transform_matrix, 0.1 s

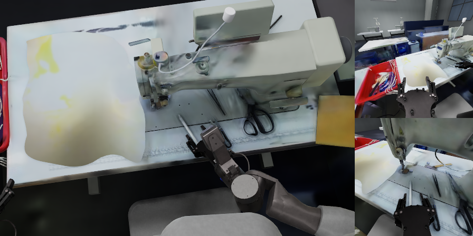R 348 -55 33, 77 35 -54, 41 -91 0, 45. L 260 440 240, 89 -36 -27, -37 -93 -1, 70. Camera 110 39 1057, 28 -4 -96, -15 -99 0
right matrix: 0.490 0.409 0.770 0.348 0.216 -0.912 0.348 -0.055 0.845 -0.004 -0.535 0.033; gripper: 0.045
left matrix: 0.245 -0.375 0.894 0.260 -0.108 -0.927 -0.359 0.440 0.963 -0.009 -0.268 0.240; gripper: 0.070

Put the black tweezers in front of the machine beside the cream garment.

right matrix: 0.445 0.370 0.816 0.407 0.176 -0.929 0.325 -0.093 0.878 -0.001 -0.478 0.032; gripper: 0.046
